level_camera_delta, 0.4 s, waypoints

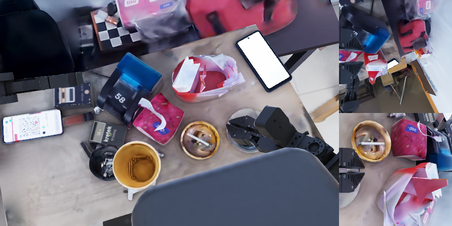R 158 805 157, -50 79 37, 60 0 80, 7. L -197 661 230, 82 48 30, 56 -79 -25, 20. Camera 862, 0 97 23, 100 0 0

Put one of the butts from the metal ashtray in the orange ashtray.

R423502464500438496497 L500500500500500500501
